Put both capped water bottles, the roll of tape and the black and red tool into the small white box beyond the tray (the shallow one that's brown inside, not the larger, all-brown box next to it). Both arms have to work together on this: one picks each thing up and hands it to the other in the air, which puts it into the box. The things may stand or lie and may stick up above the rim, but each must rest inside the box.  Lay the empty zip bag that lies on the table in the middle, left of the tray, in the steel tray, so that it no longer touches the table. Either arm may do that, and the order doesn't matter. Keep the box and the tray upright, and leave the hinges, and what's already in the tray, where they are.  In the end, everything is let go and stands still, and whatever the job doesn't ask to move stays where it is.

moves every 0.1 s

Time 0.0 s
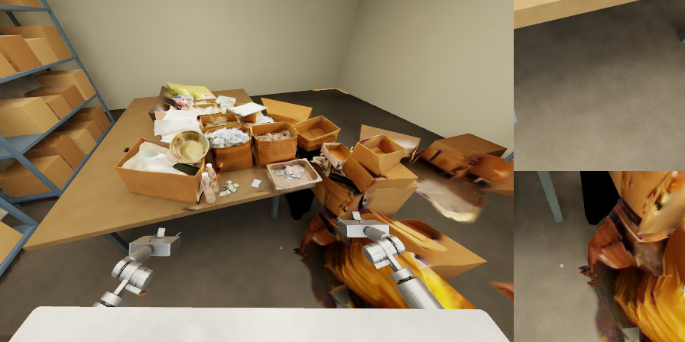C541 R603681365504569573600497498082e605640249 L399692355500568573600502498083e396643237 E500541

R496486497501502500478 L504494487502498500500 B500500499
R490472494503503500478 L508490474504495500500
R485460491504504501490e500500496 L513487461506493500500
R483453489505506501500e501499499 L515484453507492500500
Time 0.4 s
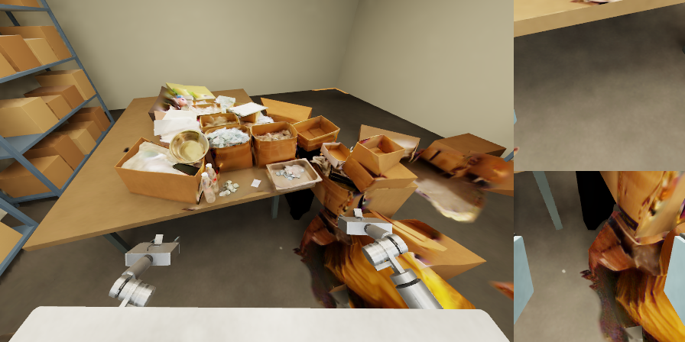C541 R600668361508566575600497491063e603641249 L403685344493561579600504505083e407641223 E500541

R483447488506506500500 L516484448508491500500
R480446487505506501500 L517483446508490501500
R480448488505506501500 L517484444507490500500e547464444
R481448490506506501500e484496516 L516484445507490500500e517465445
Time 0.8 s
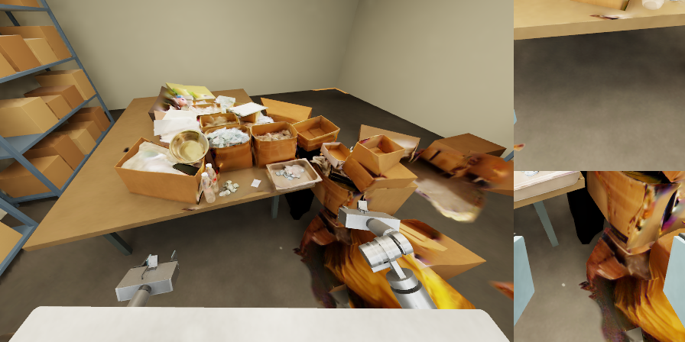C541 R593647355516561577598498481062e596640251 L409676322481549585598504520083e427630199 E500541

R484457491505505502500e491495517 L518483445507492501500
R487464493504503501500 L519481442508491501500e479471450
R492480497503502500500 L521479438509491502500e462476454
R495493501 L523475438511492502500e462478462
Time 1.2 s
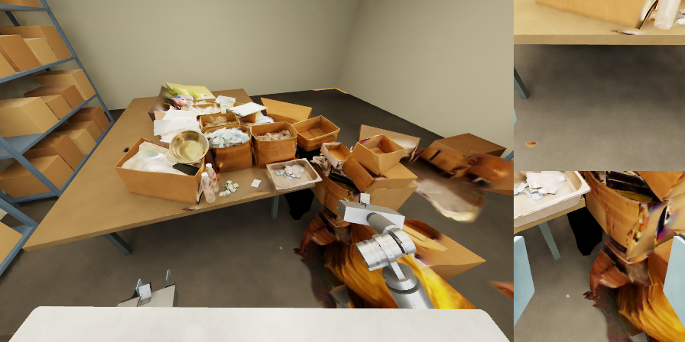C541 R589635353520557580597500476062e593639256 L415667299468537587594504534083e420620181 E500541

R497499500e506499504 L520481447509493500500
R498498500e508499505 L518483451507493501500
R499498501 L514487459506494501500e491492491
R499498501 L511490467505495500500e490499497
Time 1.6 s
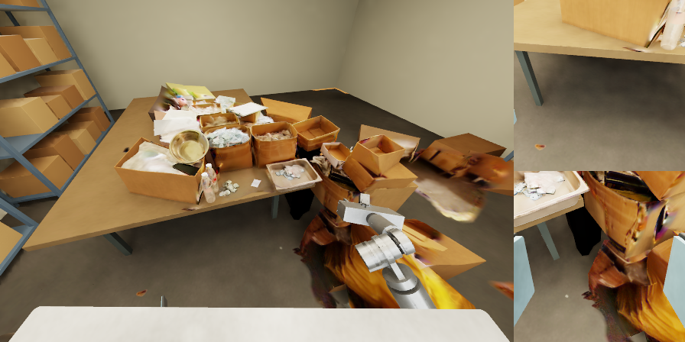C541 R589635353520557579597499476062e594639257 L421659280458526587590501543083e415614174 E500541

L507496484
L502500496
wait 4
B505499499
B510499499
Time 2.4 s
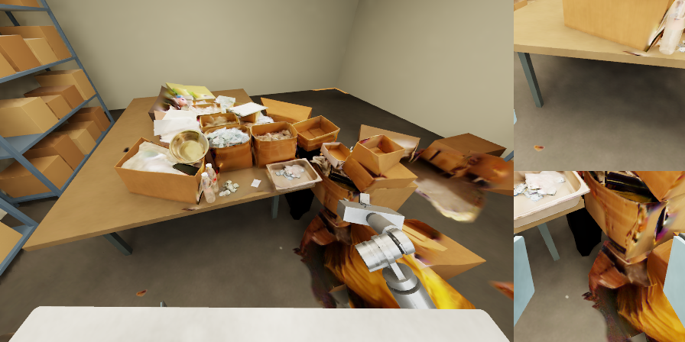C541 R589635353520557580597499476062e595639257 L422658278458525587590500544083e414614174 E500541

B515498499
B518497500
B519497500
B519496500
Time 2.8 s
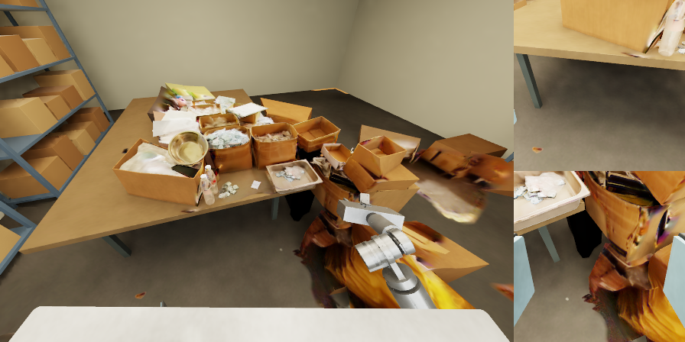C541 R588630353520557580597499476062e593634256 L421653277458525587590500544083e412609173 E500541

B519496499
B519496499
B519496499
B519496499
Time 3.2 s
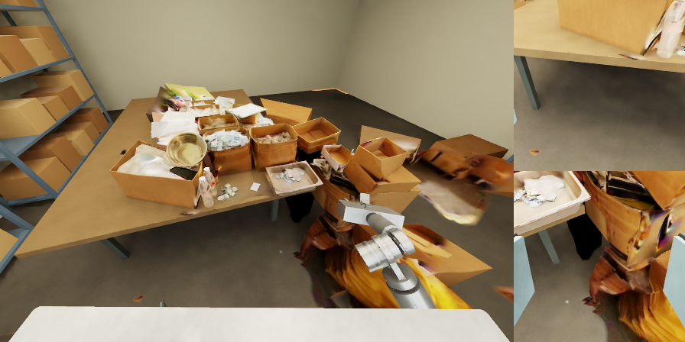C541 R590631356520557580597499476062e595635260 L423654280457525587590500544083e414610176 E500541

B519496499
B519496499
B519496499
B519496499
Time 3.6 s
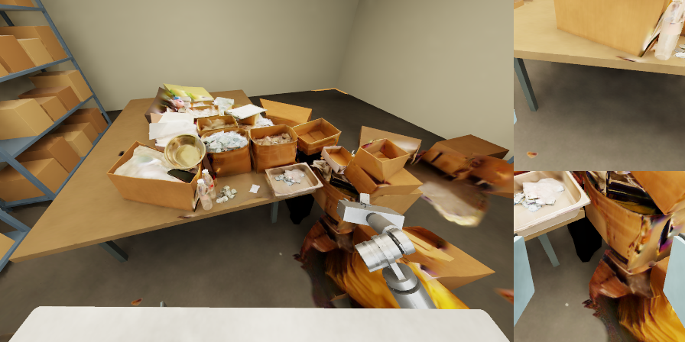C540 R590629355520557580597499477062e595633258 L423652278457525587590500544083e415608174 E500541

B519496499
B519496499
B519496499
B519496499
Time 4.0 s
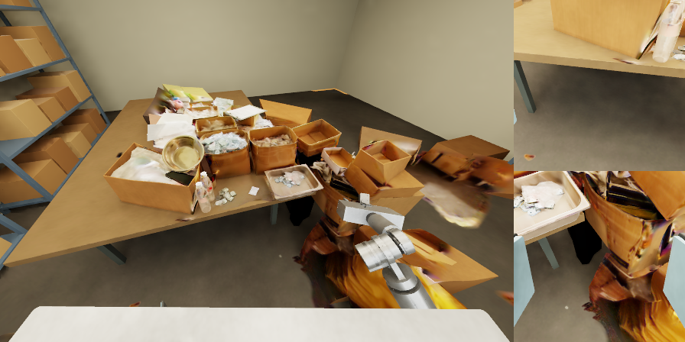C541 R590631354520557580597499476062e595635258 L423654277457525587590500544083e415610173 E500541

B519496499
B519496499
B519496499
B519496499
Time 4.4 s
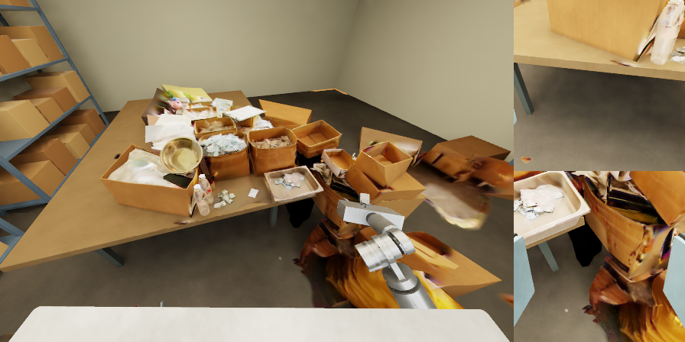C540 R590631353519557580597499477062e596635256 L424654276457525587590500545083e416610171 E500541

B519496499
B519496499
B519496499
B519496499
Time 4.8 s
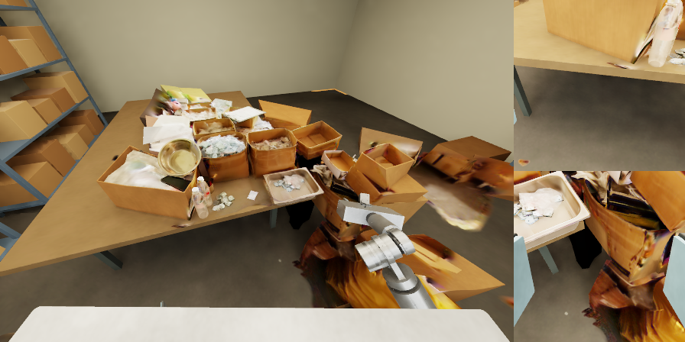C540 R589630354520557580597499476062e595634258 L422653278457525587590500544083e414609173 E500541

B519496499
B519496499
B519496499
B519496499
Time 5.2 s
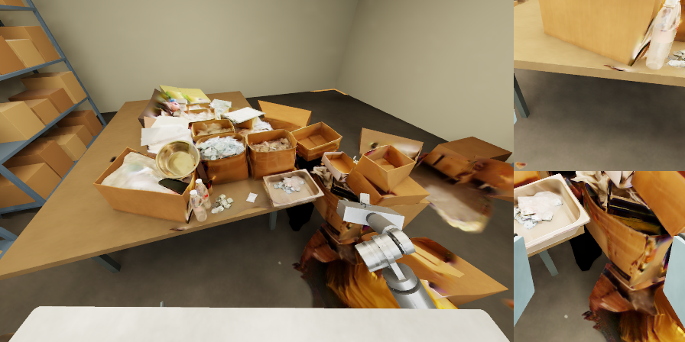C541 R590631354520557580597499476062e595635258 L423654278457525587590500544083e415610174 E500541

B519496499
B519496499
B519496499
B519496499
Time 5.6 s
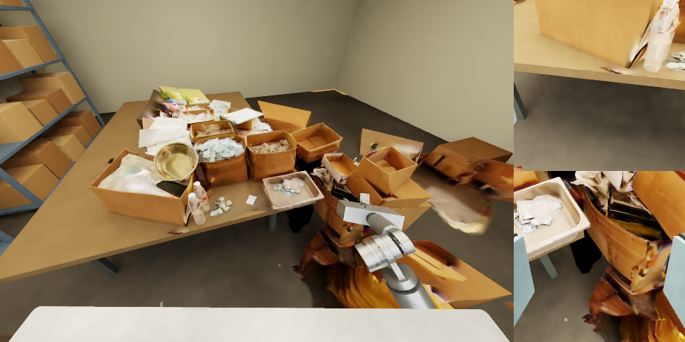C541 R587629347521557579597499475062e591634251 L419653273459525587590500543083e410609169 E500541

B519496499
B519496499
B519496499
B519496499
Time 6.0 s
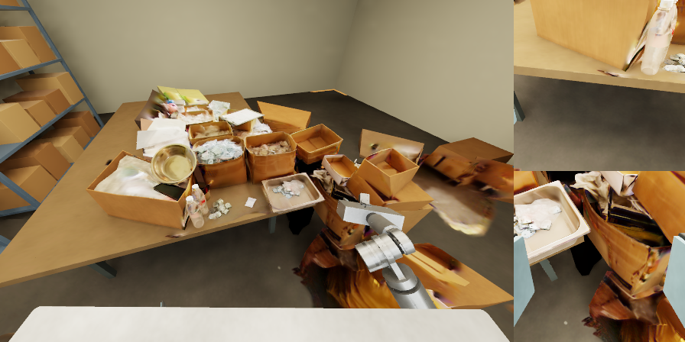C540 R587634357520557580597499476062e592638260 L420657281458525587590500544083e411613177 E500541

B519495499
B519495499
B519496499
B519496499
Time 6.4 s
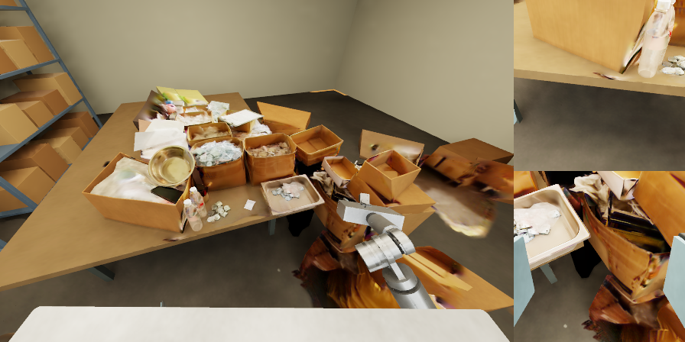C541 R588629354520557580597499476062e593633257 L421652278458525587590500544083e412608174 E500541

B519496499
B519496499
B519496499
B519496499
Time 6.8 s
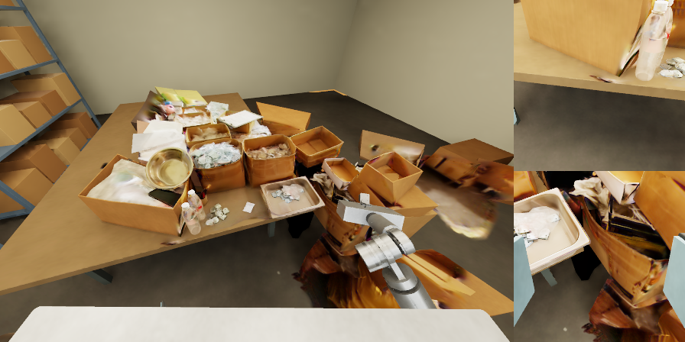C540 R588628355520557580597499476062e593632258 L421651279458525587590500544083e412607174 E500541

B519496499
B519496499
B519496499
B519496499
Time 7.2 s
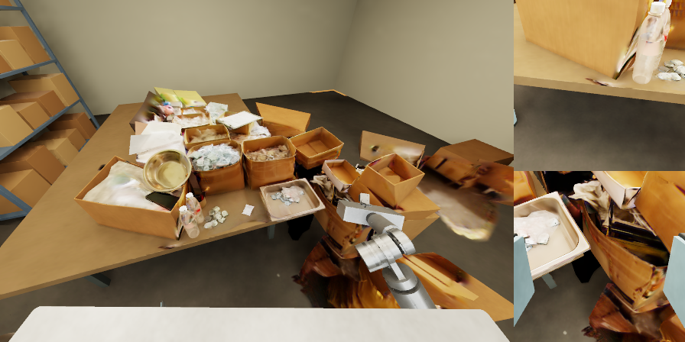C540 R590628355521557580597499475062e594632258 L422651280458525587590500543083e412607176 E500541

B519496499
B519496500
B519496499
B519496499
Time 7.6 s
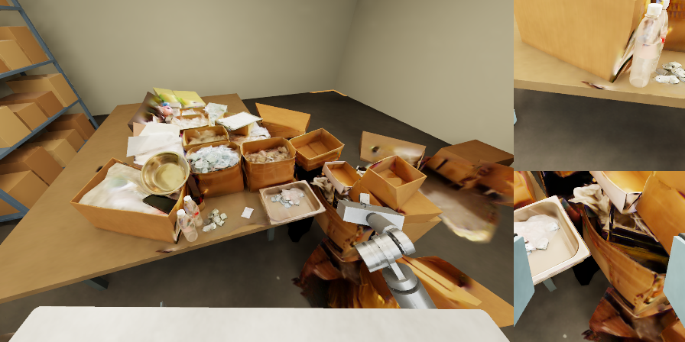C540 R590629353521557580597499475062e594633257 L422652279458525587590500543083e412608175 E500541

B519496499
B519496499
B519496499
B519496499
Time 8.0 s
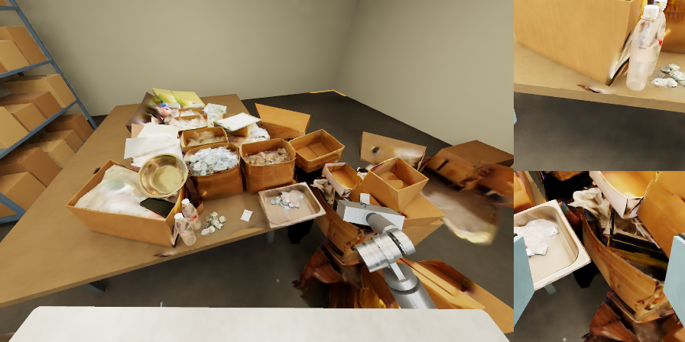C541 R589630354520557580597499477062e595634258 L422653277457525587590500544083e414609173 E500541

B519496499
B519496499
B519496499
B519496499
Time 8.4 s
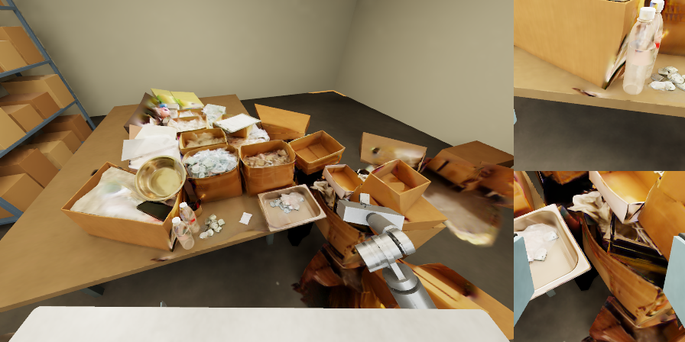C541 R588629355520557580597499476062e593633259 L421652279457525587590500544083e413608175 E500541

B519496499
B519496499
B519496499
B519496499
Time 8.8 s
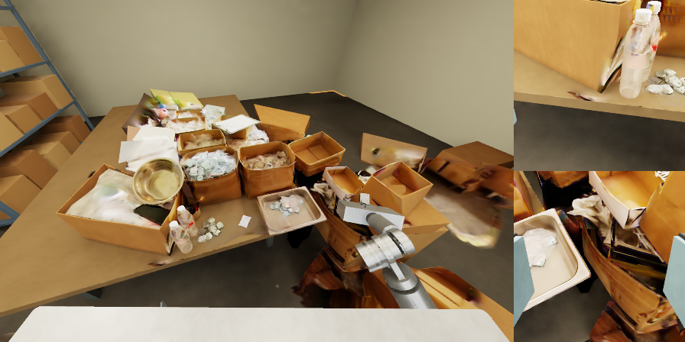C541 R590632354520557580597499476062e595636258 L423655278457525587590500544083e414611174 E500541

B519496499
B519496499
B519496499
B519496499
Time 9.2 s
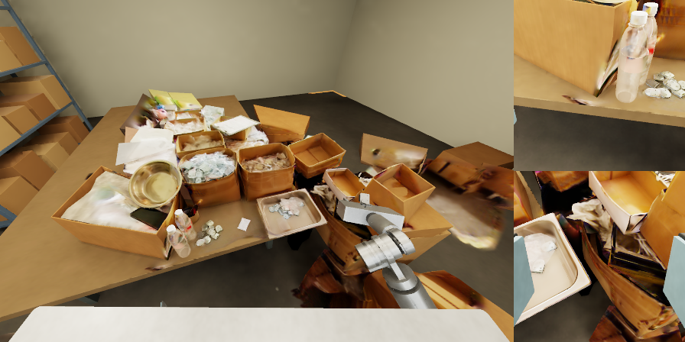C541 R588631355520557580597499476062e593635258 L421654278457525587590500544083e413610174 E500541

B519496499
B519496499
B519496499
B519496499
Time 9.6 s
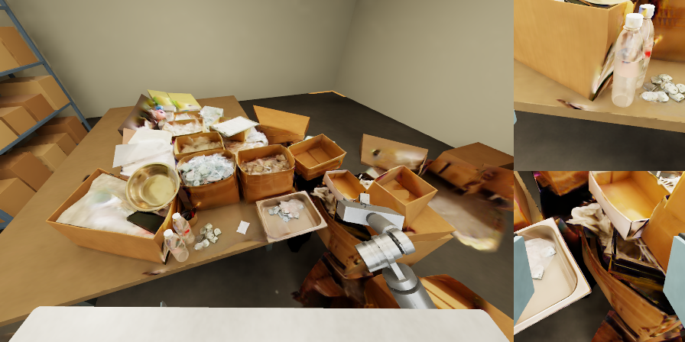C540 R588625356520557580597499476062e593629260 L420648281458525587590500544083e411604177 E500541

B519496499
B519496499
B519496499
B519496499
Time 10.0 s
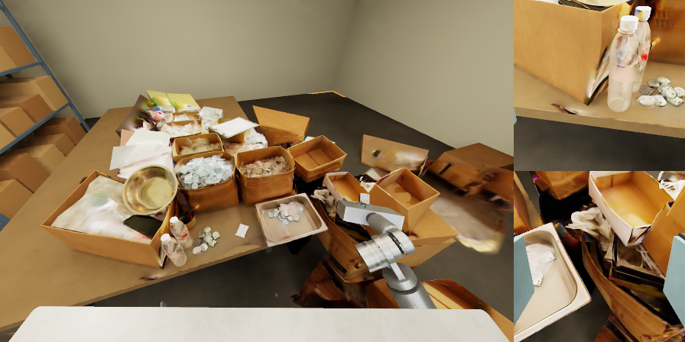C540 R589629356520557580597499476062e594634259 L422652280458525587590500544083e413609176 E500541

B519496499
B519496499
B519496499
B519496499
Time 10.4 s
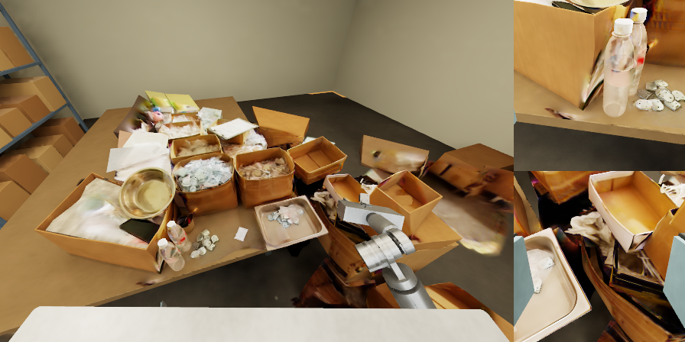C540 R590629354520557580597499476062e595633257 L423652279458525587590500544083e414608174 E500541

B519496499
B519496499
B519496499
B519496499
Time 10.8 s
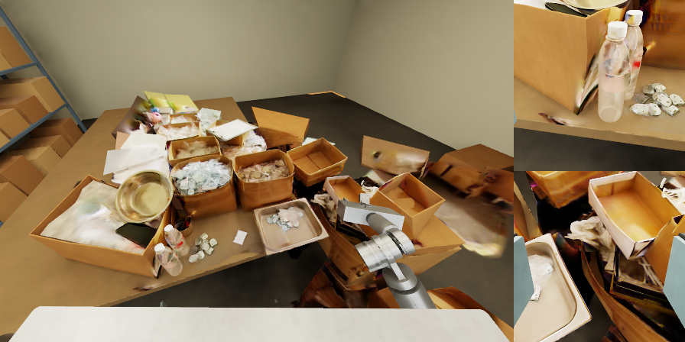C541 R590629355519557580597499477062e596633258 L424652277457525587589500545083e416608173 E500541

B519496499
B519496499
B519496499
B519495499
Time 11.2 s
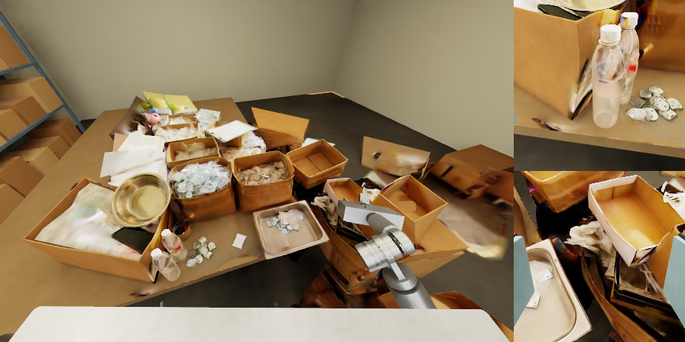C541 R595630353519557580597499477062e601635256 L428653275457525587589500545083e421610171 E500541

B519495499
B519496499
B519496499
B519496499
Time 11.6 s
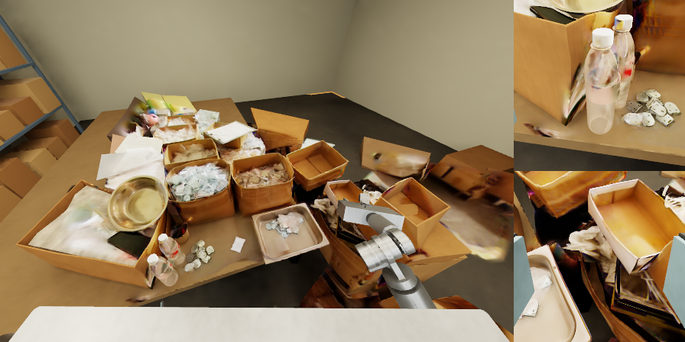C540 R591630353520557580597499476062e597634257 L425653277457525587590500544083e417609173 E500541

B519496499
B519496500
B519496499
B519496499
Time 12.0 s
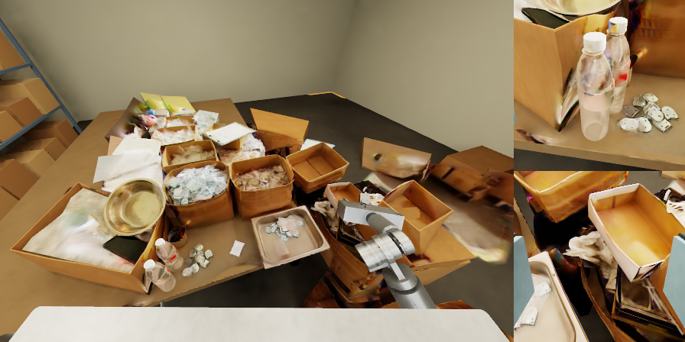C541 R585630354520557580597499477062e591634257 L418653277457525587590500544083e410609172 E500541

B519496499
B519496499
B519496499
B519496499
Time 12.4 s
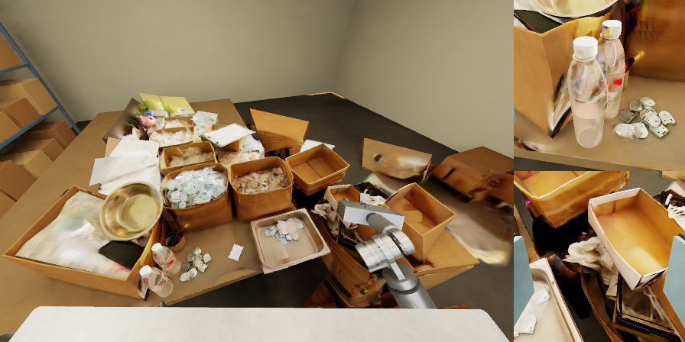C541 R594630357518557580598499478062e601634260 L429653278456525586589500546083e422609173 E500541

B519496499
B519496499
B519496499
B519496499
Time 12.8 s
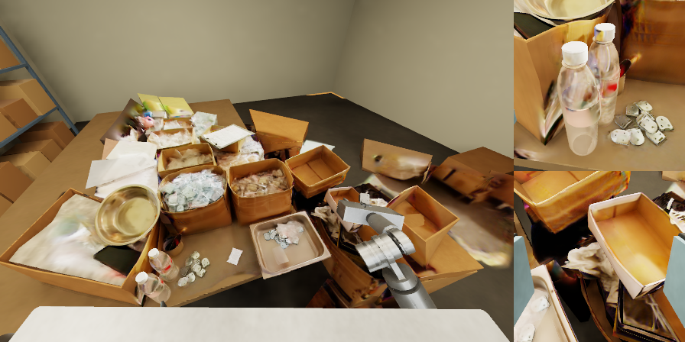C541 R589627355520557580597499476062e595631259 L422650279457525587590500544083e414606175 E500541

B519496499
B519496499
B519496499
B515497500
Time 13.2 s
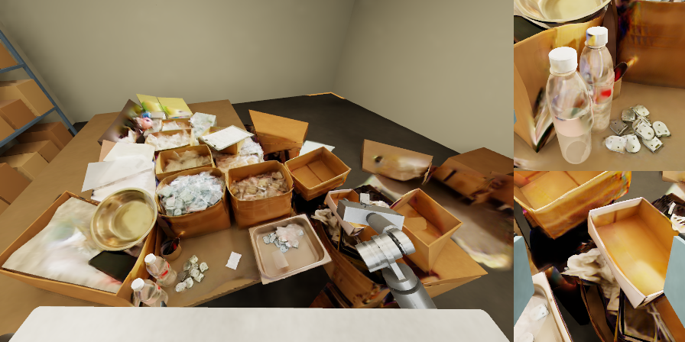C541 R590630354520557580597499477062e596635257 L424654277457525587590500544083e415610173 E500541

B510497500
B505498500
hold
hold
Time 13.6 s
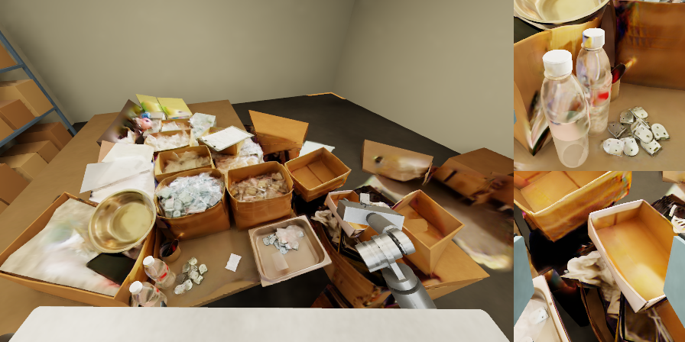C541 R589630352520557580597499476062e594635255 L422653276458525587590500544083e413610173 E500541

hold
R485500495500492501500 L496512500501499501500
R470500491501484501500 L491524501502498501500
R458500488503478501500 L487534501502497502500
R448500485503474502500 L484540501503496502500e487529528
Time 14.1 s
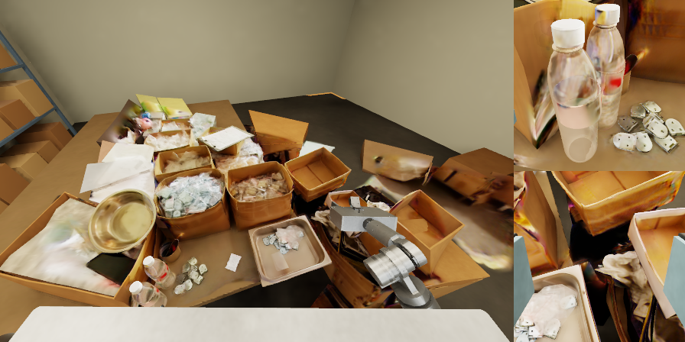C541 R573630349496555584600502503062e599635251 L417665276453523585588500548083e412616178 E500541

R445501482503472502500 L483544503503497502500e486532534
R443501482504470502500e539495498 L484546505503498502500
R445501482503471501500e544490509 L486545505502498502500
R444501482504470500500 L487543506502498502500
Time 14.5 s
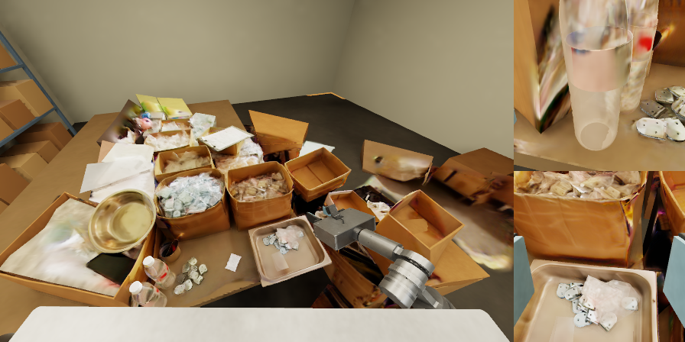C541 R544631343457550576588504547062e609634253 L408686279450518585586500551083e407628194 E500541

R444499483504471501500 L490535507
R444500482503470501500e531480533 L493530509e500518537
R446499484504471502500e530474541 L497515506e497512524
R450501485504473501500 L500502504
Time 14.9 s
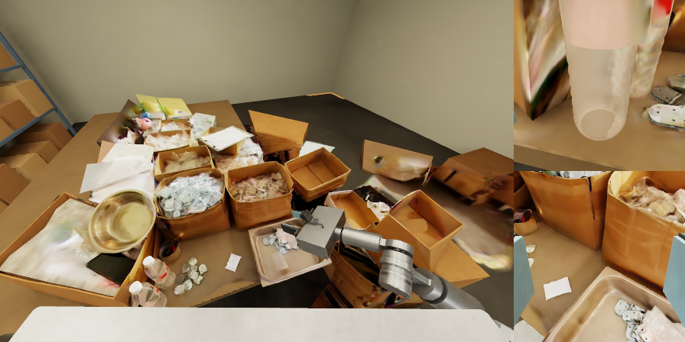C541 R519630335426544551558503581062e620626266 L405696281449517584585500552083e407634206 E500541

R457500487503478501500
R466500491503482500500e512465545
R483500496502490499500e509475529
R499501502 Le499502504
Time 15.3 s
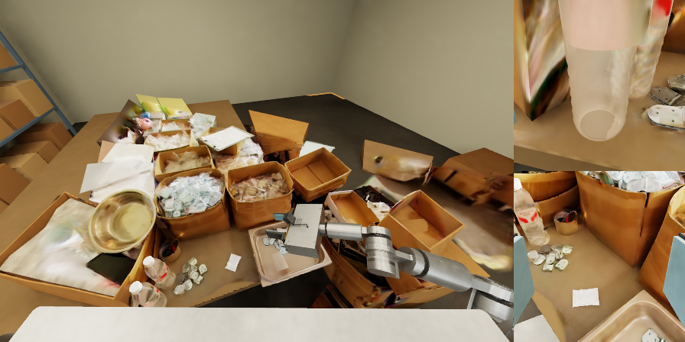C541 R507630332417542536540501592062e623616279 L405696281449517584585500552083e407634206 E500541

Le499502504
hold
hold
hold
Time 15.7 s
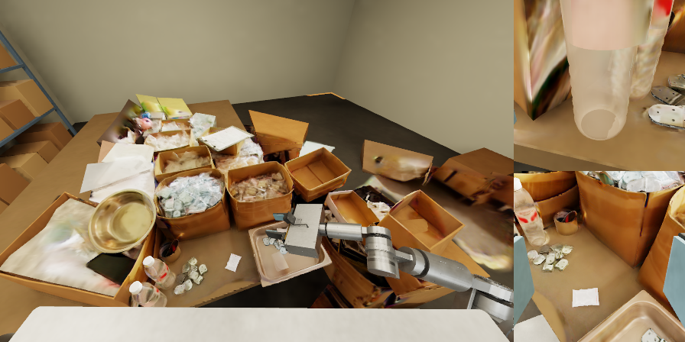C541 R507630332417542536540501592062e623616279 L405695281449517584585500552083e406634206 E500541

hold
L495502508
L490504516500499500500
L486504522
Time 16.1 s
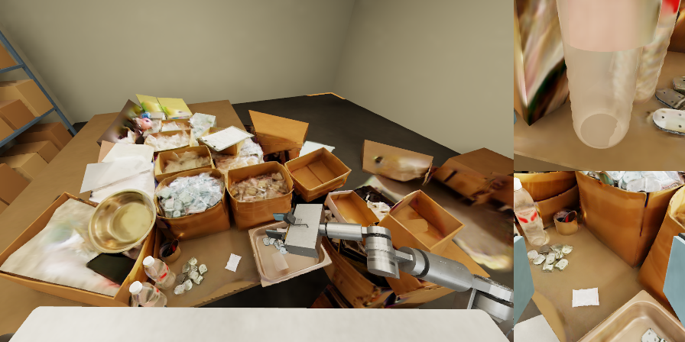C541 R507630332417542536540501592062e623616279 L403697285448518584585500552083e405635208 E500541

L484505525
L484505525
L486504522
L489502517e490505515
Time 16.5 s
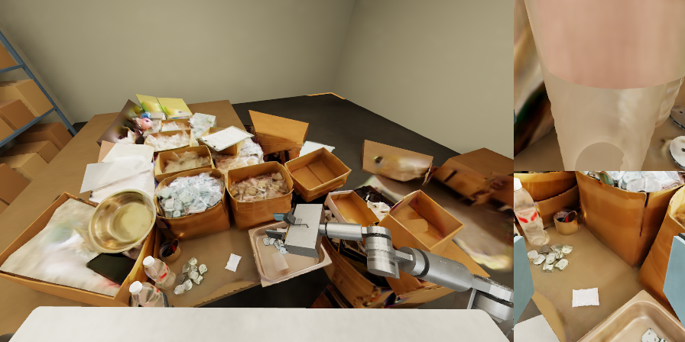C541 R507630332417542536540501592062e623616279 L396699295448518584585500553083e402637214 E500541

L492501512e491504513
L497501507501500500460
L500500502500500500460
L501500500500500500460
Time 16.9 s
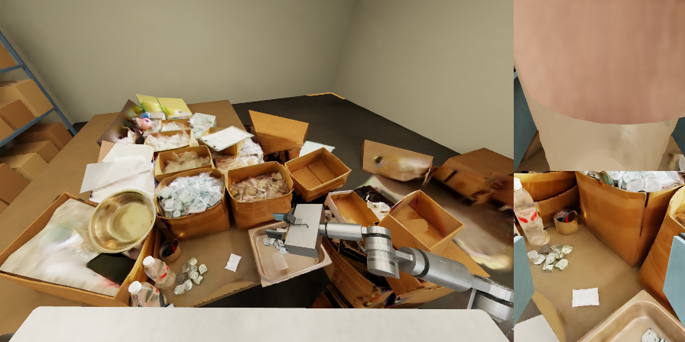C541 R507630332417542536540501592062e623616279 L395699298448517584585500553058e400638217 E500541

L500500500500500500460
L500500500500500500460
L500500500500500500460
hold
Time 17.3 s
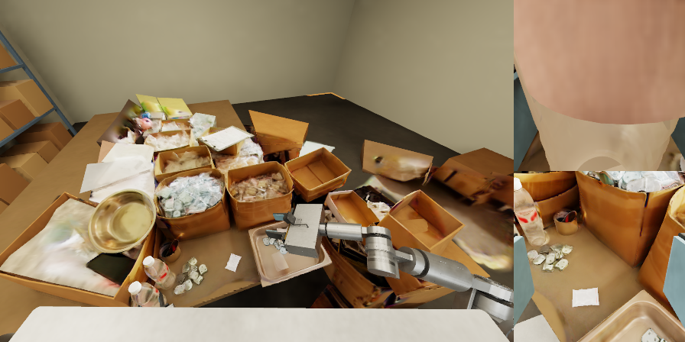C541 R507630332417542536540501592062e623616279 L395699297448517584585500553058e399638216 E500541

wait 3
L505493500500501500490
L509487500500503500490
L519482502500507499490
L526479505500509500490
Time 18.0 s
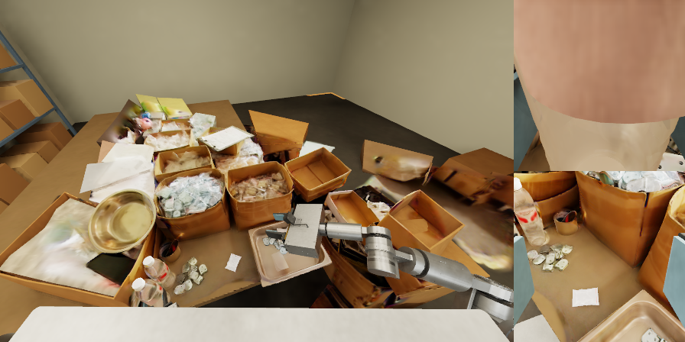C541 R507630332417542536540501592062e623616279 L401693299454518587588500547058e397637213 E500541

L537480513500512500490
L546482520500514499490
L551484527501515499490
L553486533501515500490
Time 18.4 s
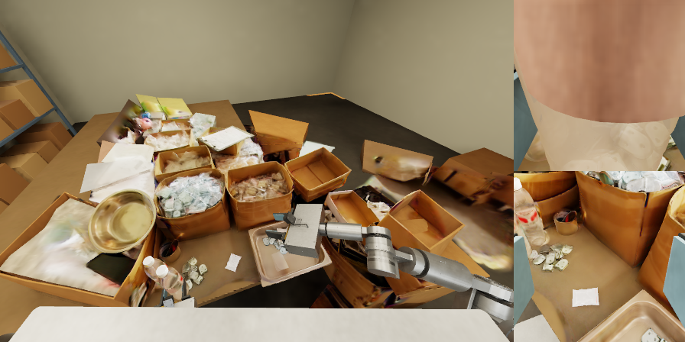C541 R507630332417542536540501592062e623616279 L421687307474518595596500527057e397637214 E500541

L553487534500514500490
L556486535501514500490
L556486532501514500490
L556486530500515500490
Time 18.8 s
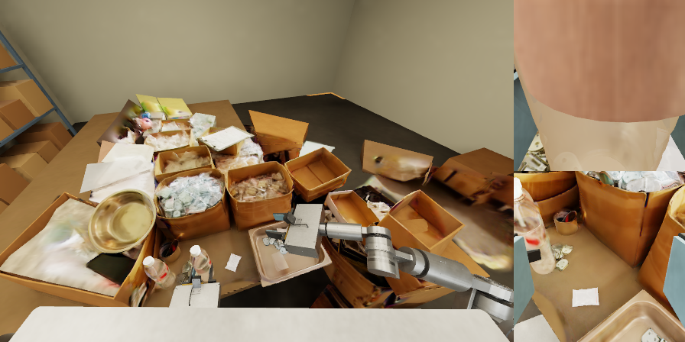C541 R507630332417542536540501592062e623616279 L446682321496518598600500504057e400639223 E500541

L557485528501515500490e508504528
L557485526501515500490
L557486524500515500490
L556486522500514499490
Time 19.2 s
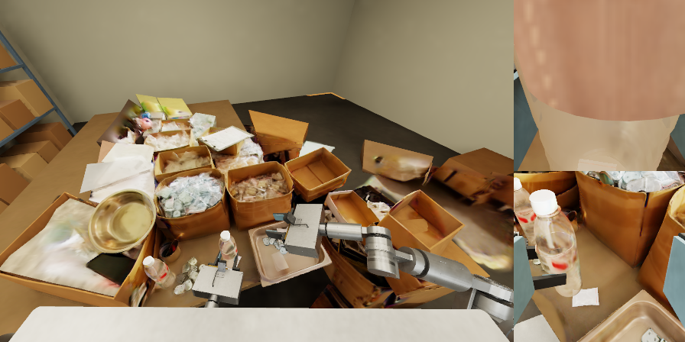C541 R507630332417542536540501592062e623616279 L470676331518519597598500482057e405640234 E500541

L553486518501514499490
L552486517501514500490
L542488514501511500490
L534489511501509500490
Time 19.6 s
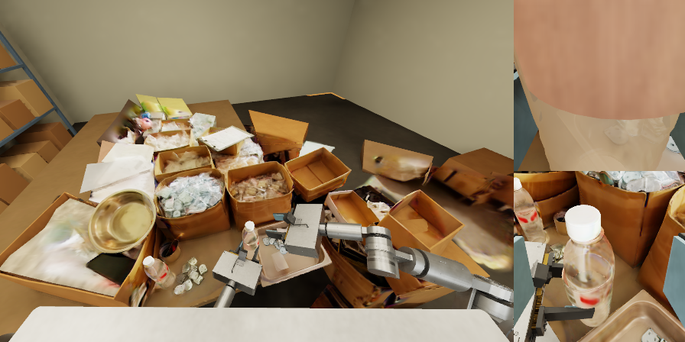C541 R507630332417542536540501592062e623616279 L490672337536518592593500464057e410640244 E500541

L518495506500505500490
L505498502
hold
hold
hold
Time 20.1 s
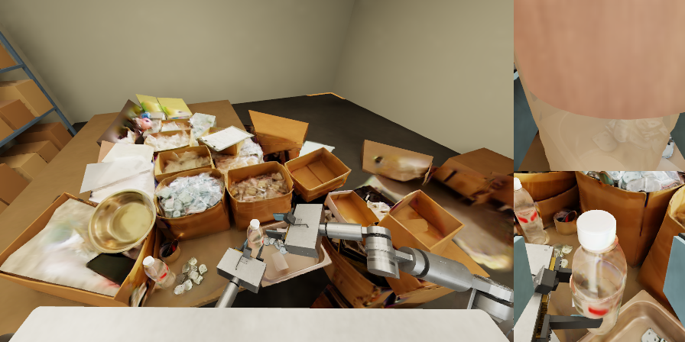C541 R507630332417542536540501592062e622616280 L493671338538518591592500461057e411640246 E500541

R492503503500500500485
R483506506500500500485
R476509508500500500493
R473511509e481495517
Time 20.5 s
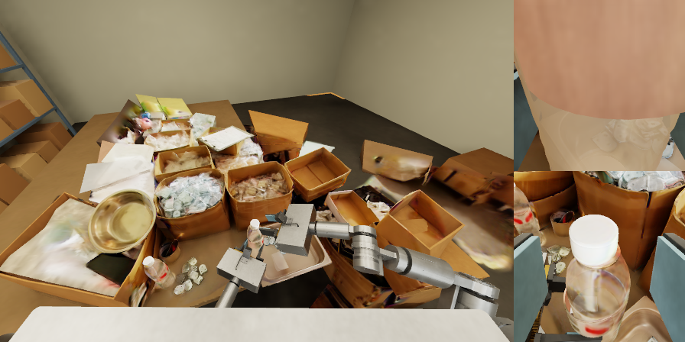C541 R500634335417543536540501592049e616617282 L493671338538518591592500461057e411640246 E500541

R474510509e483491519
R479509509
R483507506
R487505504
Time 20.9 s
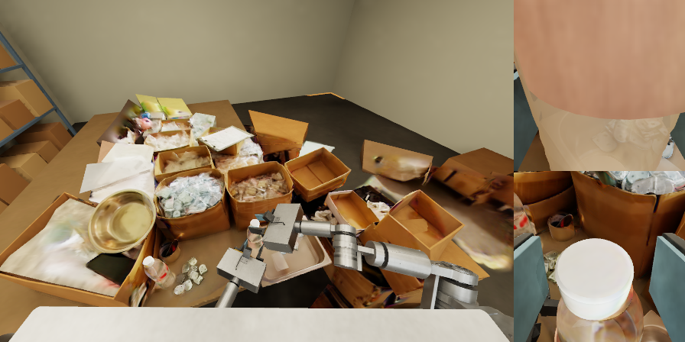C541 R492637339417543536540501592048e610615287 L493671338538518591592500461057e411640246 E500541

R494503502500500500460e498492509
R498500500500500500460e502492508
R501500501501500499467
R500500500500500500470
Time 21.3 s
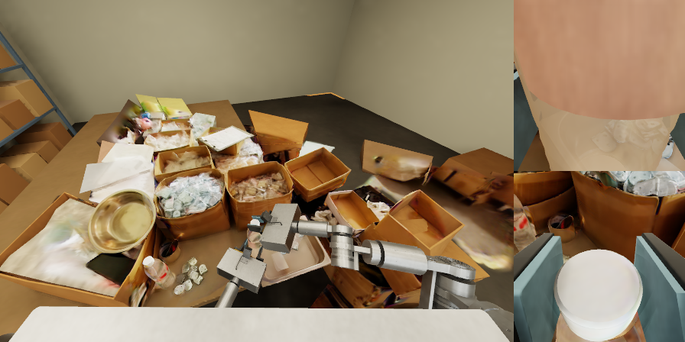C541 R490638339417543536540501592031e609614289 L493671338538518591592500461057e411640246 E500541

R500500500500500500470
R500500500500500500470
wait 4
L500500500500500500525
L500499500500500500525
